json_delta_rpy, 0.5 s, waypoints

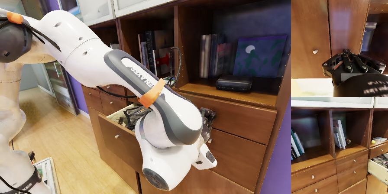R 646 -362 281, 99 16 0, 0 0 100, 13. Camera 175 -597 571, 54 75 -37, 79 -61 -9

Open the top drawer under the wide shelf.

{"arm": {"position": {"x": -129.2, "y": -22.7, "z": 0.0}, "rotation": {"roll": 0.7, "pitch": 0.0, "yaw": -0.4}, "grip": 0.00}}
